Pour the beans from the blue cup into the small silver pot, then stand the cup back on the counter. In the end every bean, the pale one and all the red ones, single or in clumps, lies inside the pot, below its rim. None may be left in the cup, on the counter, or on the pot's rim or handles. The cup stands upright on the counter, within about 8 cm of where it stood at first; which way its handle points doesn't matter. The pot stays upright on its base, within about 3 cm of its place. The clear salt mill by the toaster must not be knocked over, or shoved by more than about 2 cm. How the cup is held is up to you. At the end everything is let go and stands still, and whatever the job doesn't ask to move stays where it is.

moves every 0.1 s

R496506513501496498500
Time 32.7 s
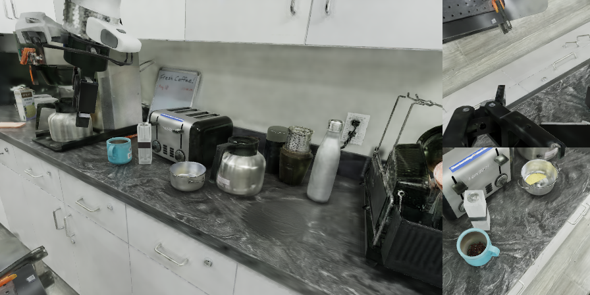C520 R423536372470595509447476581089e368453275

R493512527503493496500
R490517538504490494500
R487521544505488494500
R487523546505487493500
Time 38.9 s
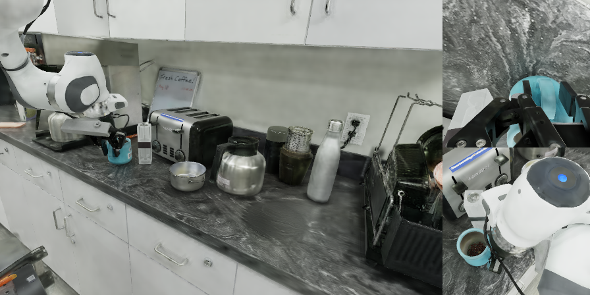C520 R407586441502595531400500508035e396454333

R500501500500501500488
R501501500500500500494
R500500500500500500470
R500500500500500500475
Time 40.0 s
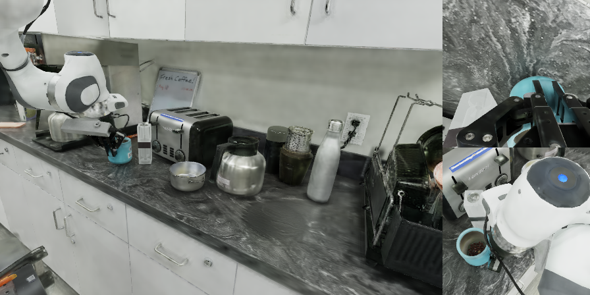C520 R407585441503595531400500509015e395453332

R504441469497498495490
R508432452495495491490
R506445455496495492490
R510448446495494489490
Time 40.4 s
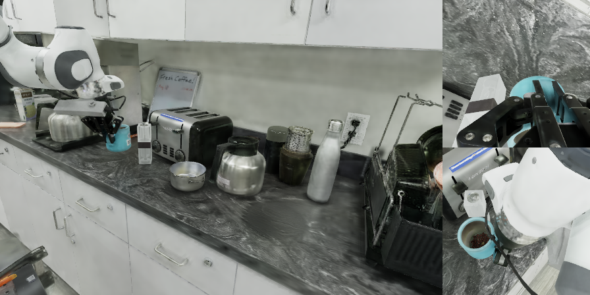C520 R408572437507595529400505507015e390449320

R517460446493494487490
R526466446492493485490
R530469449492493484490
R537476454492493483490
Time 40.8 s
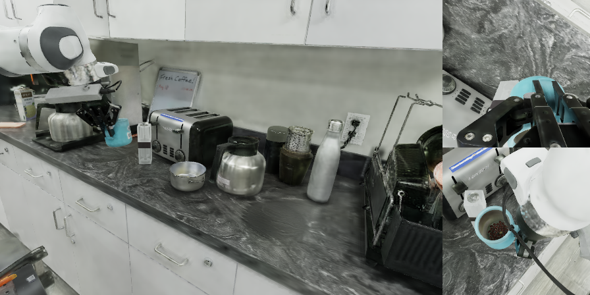C520 R415561424518595524402519501015e385446306

R541482458491492483490
R544486461491492483490
R547489465491492482490
R548489468491492482490
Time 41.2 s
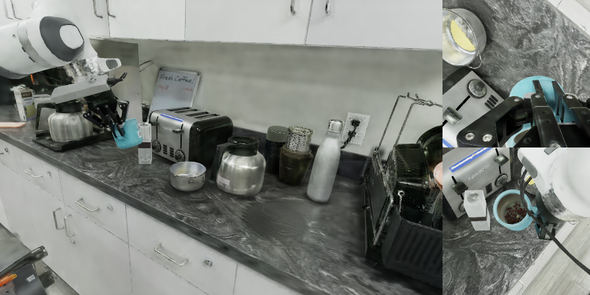C520 R428558417532593520406534493015e382446301

R547489470490492482490
R547489473490492482490
R548489475490492482490
R546489477491493483490
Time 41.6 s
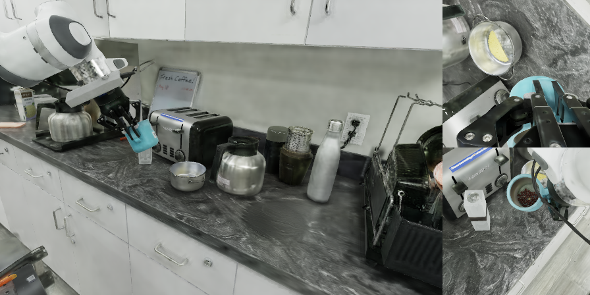C520 R442557412545588516414548484015e381446301

R546490479491494482490
R544491482491494483490
R539492486492495484490
R529494490494497488490
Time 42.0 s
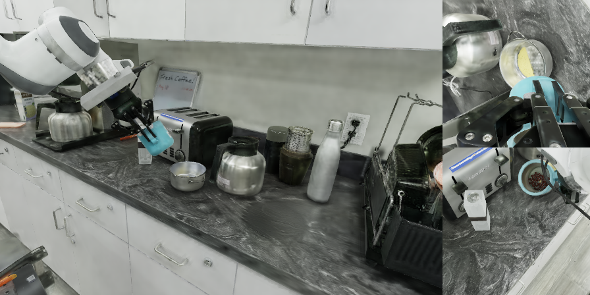C520 R454555407558580514424559474015e381446303

R524495493495498490490
R521494496496498491490
R520493498496498491490
R519493499497499492490
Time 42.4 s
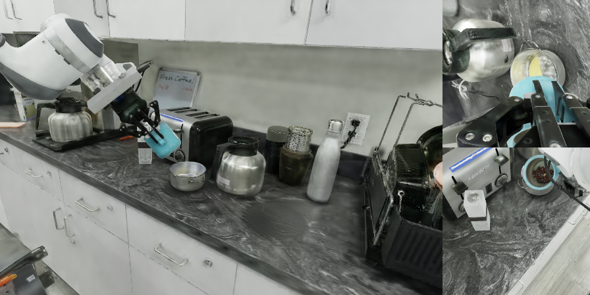C520 R460555406563576513429564470015e382446304

R517493500497499493490
R516493500497499493490
R515493499497500493490
R515494499497500493490
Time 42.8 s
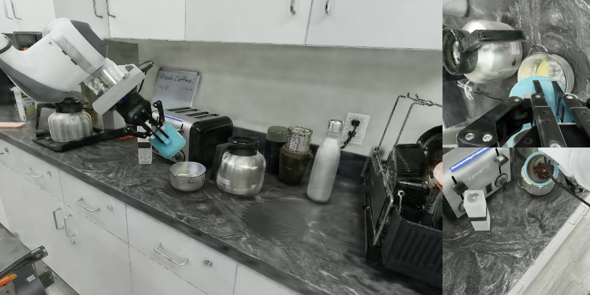C520 R463555406567573513433567467015e383446306

R514494498497500494490
R511493498498501495490
R508493498498501496490
R506493499498502496490
